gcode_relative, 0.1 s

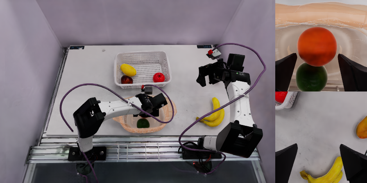R 340 -326 218, 69 32 -65, 41 -91 -1, 84. L 210 -12 61, 49 2 -87, 1 -100 -2, 84. Camera -172 19 959, 50 1 -86, -1 -100 -2

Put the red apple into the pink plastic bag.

T1 G91 G1 X0.0 Y0.0 Z0.0 A0.0 B0.0 C0.0 S84.0
T2 G91 G1 X0.0 Y0.0 Z0.0 A0.0 B0.0 C0.0 S84.0
